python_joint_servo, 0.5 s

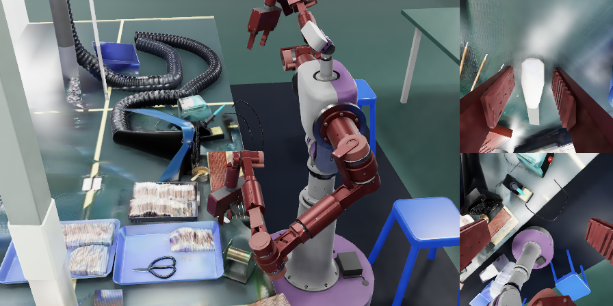R joints 90 17 -19 -117 132 122 96, 179 -477 432, 27 -1 -96, -66 -73 -17, 92. L joints 18 66 -7 -116 -63 89 144, 373 135 15, 10 -14 -99, 81 59 0, 35. Camera 507 1560 1284, -9 -82 -56, -99 10 0
right.servo_j([1.578, 0.299, -0.325, -2.045, 2.307, 2.137, 1.676])
right.gripper.move(0.092)
left.servo_j([0.317, 1.156, -0.114, -2.029, -1.102, 1.546, 2.513])
left.gripper.move(0.035)

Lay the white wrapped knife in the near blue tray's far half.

left.servo_j([0.324, 1.157, -0.114, -2.031, -1.084, 1.546, 2.513])
left.gripper.move(0.019)
